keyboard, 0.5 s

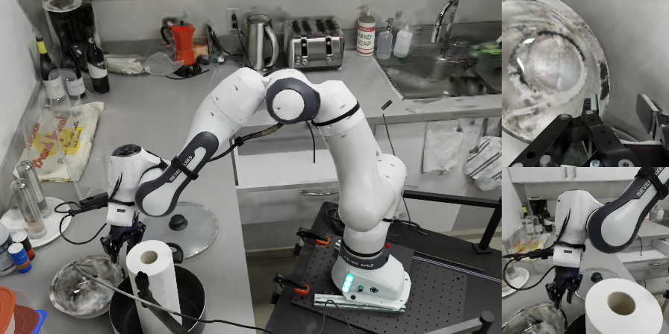R -358 1073 894, -16 97 -20, 66 25 71, 44. Camera 1165, 0 64 77, 100 0 0

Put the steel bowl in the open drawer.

> a3 f14 s3 x40
